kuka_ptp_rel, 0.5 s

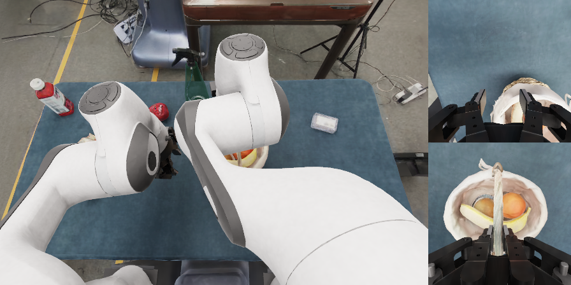R joints -19 -17 42 -139 13 125 -45, 417 -66 251, 1 -1 -100, 24 -97 1, 12. L joints 17 -34 -37 -156 -36 125 -124, 346 98 230, 2 -17 -99, 100 -9 3, 47. Camera 138 -35 852, 39 4 -92, 2 -100 -3

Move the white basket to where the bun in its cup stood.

R: PTP_REL {A1 2.05, A2 -9.47, A3 -6.99, A4 -8.56, A5 2.94, A6 -1.65, A7 -8.00}
R: GRIP(0.2)
L: GRIP(46.6)
